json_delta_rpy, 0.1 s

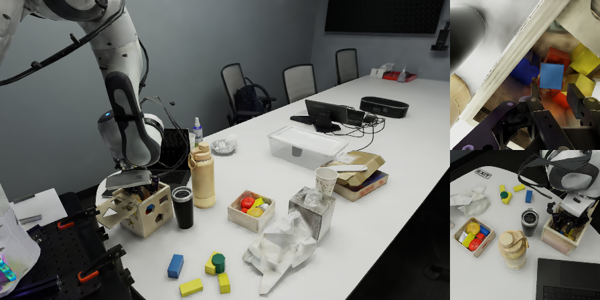R 400 152 99, 22 6 -97, -78 61 -14, 36. Camera 116 -632 675, 57 69 -45, 76 -65 -2

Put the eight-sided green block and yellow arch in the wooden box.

{"arm": {"position": {"x": -4.3, "y": -8.2, "z": 19.9}, "rotation": {"roll": -1.1, "pitch": -1.7, "yaw": -1.6}, "grip": 0.86}}
